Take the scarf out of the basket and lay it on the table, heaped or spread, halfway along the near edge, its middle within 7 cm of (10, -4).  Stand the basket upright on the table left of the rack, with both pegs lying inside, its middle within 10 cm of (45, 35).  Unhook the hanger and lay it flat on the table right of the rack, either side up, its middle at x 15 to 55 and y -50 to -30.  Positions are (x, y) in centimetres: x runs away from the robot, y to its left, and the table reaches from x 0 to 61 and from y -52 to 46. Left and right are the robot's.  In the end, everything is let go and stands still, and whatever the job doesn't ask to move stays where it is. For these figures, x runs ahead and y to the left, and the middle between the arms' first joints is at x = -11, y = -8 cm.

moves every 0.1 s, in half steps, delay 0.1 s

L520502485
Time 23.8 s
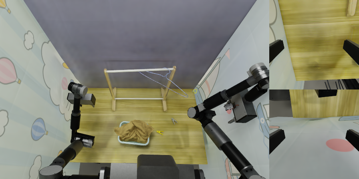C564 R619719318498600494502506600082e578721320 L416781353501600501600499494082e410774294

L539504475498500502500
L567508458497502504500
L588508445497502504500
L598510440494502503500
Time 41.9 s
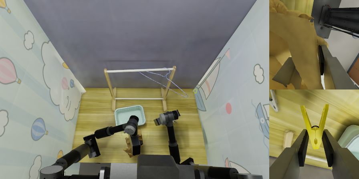C564 R546802335491597521409500460017e564778248 L496793278498590457521458412010e426775294

L454518489
L451524492498498502490
L449528494e469528455
L451532494498498504490e465524458
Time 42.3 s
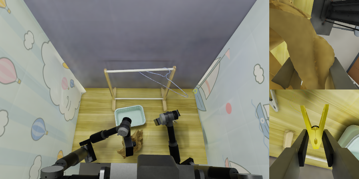C564 R546802335491597521409500460017e564778248 L484797277497590456521458412010e417780288

L461534491
L461536495
L460536499502498504491
L454538503503498506491
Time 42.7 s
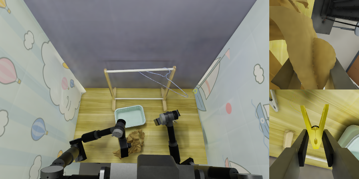C564 R546802335491597521409500460017e564778248 L478804276498589455523456413010e404778290

L462536501e464504482
L471532497500498504490e485526457
L483518496e502526464
L498504496e506516481
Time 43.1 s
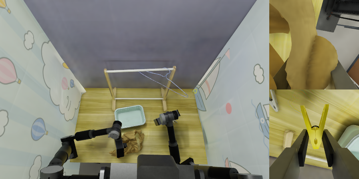C564 R546802335491597521409500460017e564778248 L471810276496590456525458413010e393774292

Le509512487
Le507510489
Le505508491
Le505508491
L517506494500504498490
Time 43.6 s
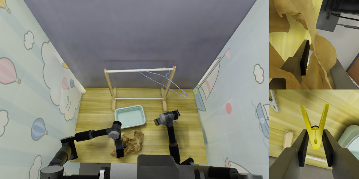C564 R546802335491597521409500460017e564778248 L471811276496589455525458413010e394775291

L537510490500508496490
L545510489500508496490e562538464
L545510487502508496490e569544452
L550506482499508494490
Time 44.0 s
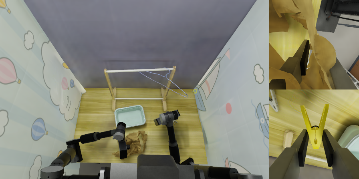C564 R546802335491597521409500460017e564778248 L479813274496590456519458411010e403779287

L548504484499508494490
L547502486500508496490e564526462
L547502488500510496490e573530451
L550500482499506494490
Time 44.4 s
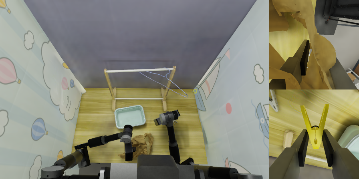C564 R546802335491597521409500460017e564778248 L489814271496590456511457410010e415784281

L541500485500506496491
L521500493e533510476
L506500499e521512473
L503500496
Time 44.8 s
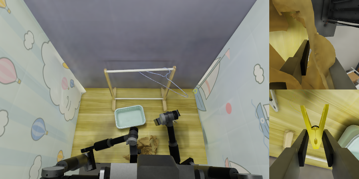C564 R546802335491597521409500460017e564778248 L495814269495590457508457410010e422786277

hold
hold
hold
L487498512
L474498521
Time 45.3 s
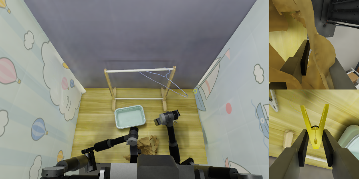C564 R546802335491597521409500460017e564778248 L494814269496590456508457410010e423787275

L470500522e498512470
L472500519e507516461
L491498505
hold
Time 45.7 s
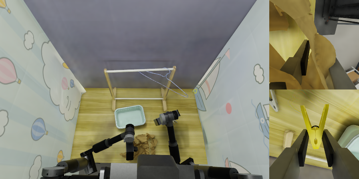C564 R546802335491597521409500460017e564778248 L488814273495590456507457410010e422788272

hold
hold
hold
L500498498500500500540
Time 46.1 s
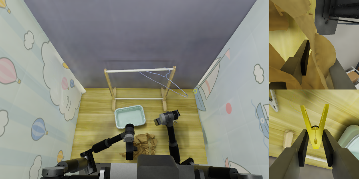C564 R546802335491597521409500460017e564778248 L488814273495590456507457410010e422788272

L499496494500500500540
L501492492500500500540e521508473
L503490492500500500533e528510466
L505482493500500498516
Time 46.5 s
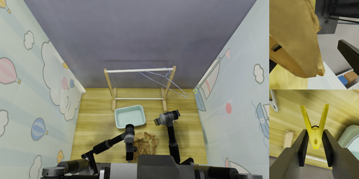C564 R546802335491597521409500460017e564778248 L488813273494590457509457410073e424789270

L504476500
L503466510
L504456518e537492508
L505440526e547486521
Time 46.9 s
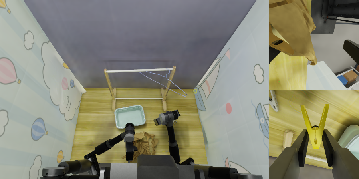C564 R546802335491597521409500460017e564778248 L488806274494590457509457410082e430788270

L508428529
L506428534
L506430532e527468557
L507446523e505470560
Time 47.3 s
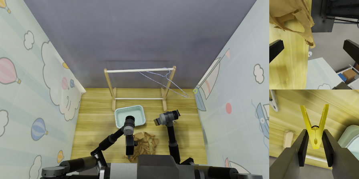C564 R546802335491597521409500460017e564778248 L489790280494590456509456410082e439784276

L502462520
L501482510
L502496502e493494513
Le489496511
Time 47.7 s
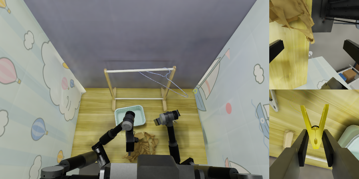C564 R546802335491597521409500460017e564778248 L490785283495590457509457410082e440780282

hold
hold
hold
R473502511504500502500 L488502514502486504500
R446502521508500503500 L475506529507472507500
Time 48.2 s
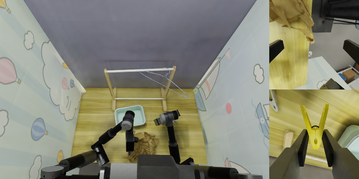C564 R544802336490597522408500460017e564778248 L489786284496590457513458410082e436780284

R417504528513498505500 L462512549509456509500e429496531
R394506537517498506500 L449514562512444513500e410492537
R386506538517498506500 L438516572516440516500
R386506540517500506500 L442516571516438514500
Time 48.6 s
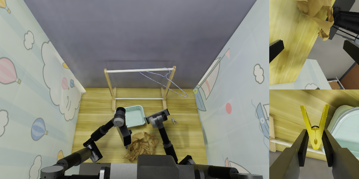C564 R526803343487594531408500460017e564778250 L480788294501593464546467417082e427780287

R390516541517498506500 L446516571512438517500
R442512521510498503500 L470508534511464505500e639530395
R444514519510500503500 L466508534513464505500e664528388
R441550525504500502500 L458512535507440507500e587514433
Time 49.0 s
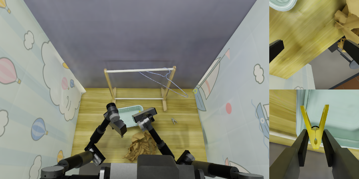C564 R506805350482589541408500460017e565777254 L470791309504597477576482437082e430783280

R462580517494498497500 L442516555510428513500
R481578512494500497500 L442516567514434514500
R493570507496500498500 L442516569514436514500e456502517
R498554502 L447514563514444514500e454500518
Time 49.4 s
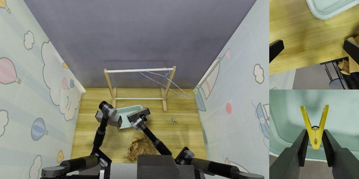C564 R498820353482590540409500459017e565776258 L459794321504599488598493481082e438785273

R502542500 L449512558512450515500
R502520500e491498491 L465510540507464509500
R502506500e489496491 L481506524504478503500
L491502511502490502500
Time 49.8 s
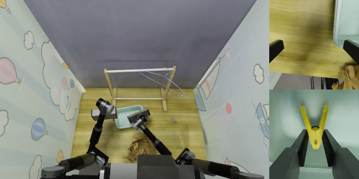C564 R498827354483590539408500460017e566777257 L450797332499600496599502516082e432785276

Le485500506
Le484500504
hold
hold
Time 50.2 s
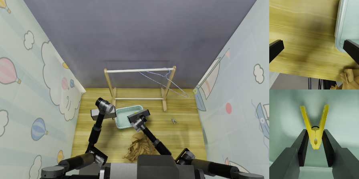C564 R498827354483590539408500460017e565777256 L449797332498600495598503517082e430785277

hold
R500498500500500500522
R500498500500500500522
R502468500502500500505
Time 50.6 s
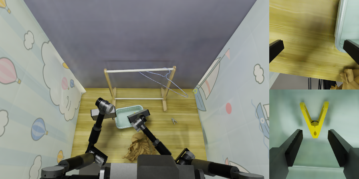C564 R498827354483590539408500460039e565777257 L449797333498600496598503517082e430785277

R504438500
R516410500506500503500
R526386501510500503500
R570424492493496495500
